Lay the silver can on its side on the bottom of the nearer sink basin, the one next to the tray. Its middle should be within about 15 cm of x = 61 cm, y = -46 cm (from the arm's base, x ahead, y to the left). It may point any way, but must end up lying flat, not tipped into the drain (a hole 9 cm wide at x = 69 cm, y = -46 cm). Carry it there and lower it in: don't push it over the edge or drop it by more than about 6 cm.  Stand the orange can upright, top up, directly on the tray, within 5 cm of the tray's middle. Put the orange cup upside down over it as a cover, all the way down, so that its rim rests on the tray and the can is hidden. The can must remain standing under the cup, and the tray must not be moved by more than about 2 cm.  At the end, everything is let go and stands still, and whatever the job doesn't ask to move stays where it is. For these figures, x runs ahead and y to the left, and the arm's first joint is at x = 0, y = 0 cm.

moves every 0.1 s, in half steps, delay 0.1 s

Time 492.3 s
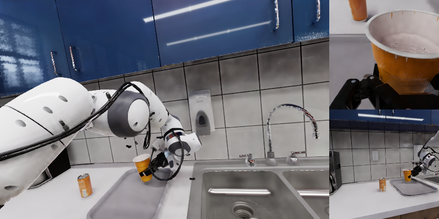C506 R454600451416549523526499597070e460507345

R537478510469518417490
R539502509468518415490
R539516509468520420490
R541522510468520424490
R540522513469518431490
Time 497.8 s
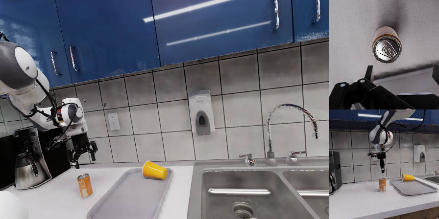C506 R384582445505600496548501588088e399477336

R476494479507500510500
R486492482505500509500
R490486485505500509500
R490482485505500509500
R491482487505500506500
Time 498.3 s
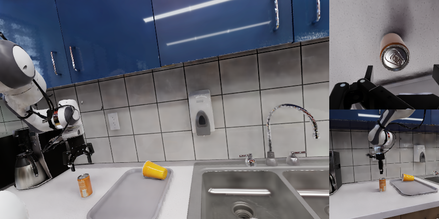C506 R380584444503600497548501588088e398476334

R491482487505500506500
R493484486503500505500
R495490487
R497496490
hold
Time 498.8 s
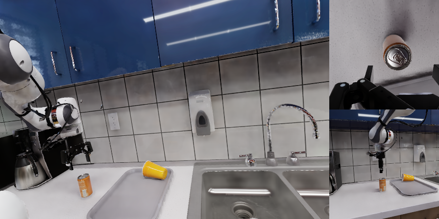C506 R379581442501600499549500587088e399474332

R501504502
R500504504
R501504506
R501502506
R501502506
R501502506
R501502506
R501502506
R501502506
R501516506
R502530508
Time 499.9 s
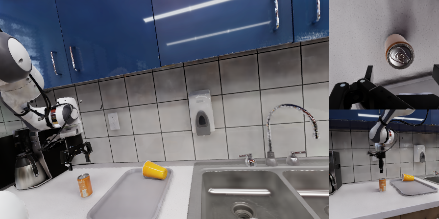C506 R379581441500600499548501587088e399474331

R502558508
R504582507
R504592503
R503594501
R501580497
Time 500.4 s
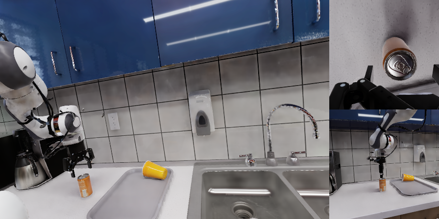C506 R380593442501600499548500587088e398477335

R500564496
R500542496
R499528494
R499514494
R499504494
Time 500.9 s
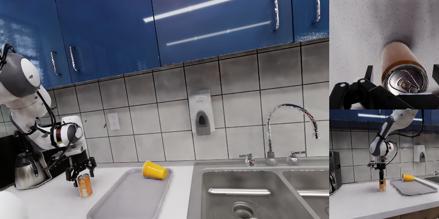C506 R380604443501600499549500587088e396482339

R499500494
R499498494
R499500494
R498500492
R499498494
R501498493
R501496493
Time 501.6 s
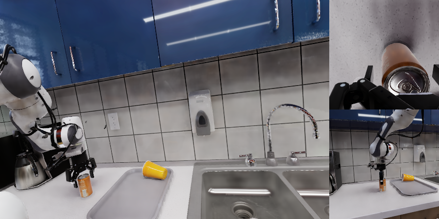C506 R380604443501600499548500587088e396482340

R499496494
R500494496
R500494496
R501494497
hold
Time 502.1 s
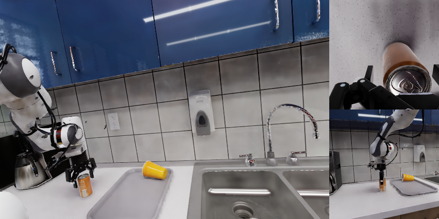C506 R380604442500600499548500587088e397482339

hold
hold
hold
hold
R500502500500500500460
R500502500500500500460
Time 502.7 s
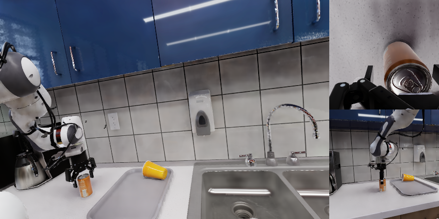C506 R380604442500600499549500587086e397481339

R500500500500500500460
R499500503500500500460
R499500503500500500460
R498500501500500500460
R501486502500500500460
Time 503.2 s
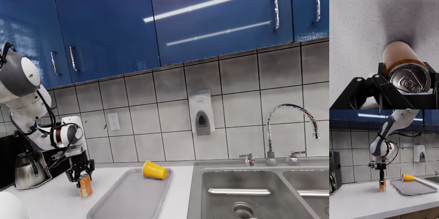C506 R380604442500600499549500587059e397481339

R501470502500500500460
R520434499
R538396496
R594396485
R643410476
